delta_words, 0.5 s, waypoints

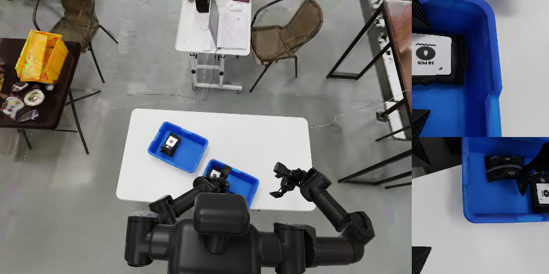R 376 1372 261, -41 91 1, 41 18 90, 104. L 81 1493 336, 2 88 47, 89 20 -41, 104. Camera 1507, 1 93 37, 100 -1 0

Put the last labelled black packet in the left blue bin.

R right 0 tipaway 0 close 1 L right 21 up 7 near 10 tipnear 4 cw 1 tipright 9
